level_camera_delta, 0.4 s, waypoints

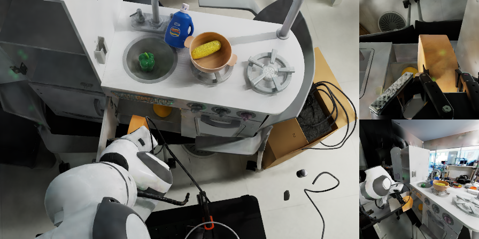R -141 1119 315, 1 91 42, -99 -5 14, 39. Camera 1268, 0 94 33, 100 0 0

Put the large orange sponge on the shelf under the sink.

R511545590528498490461
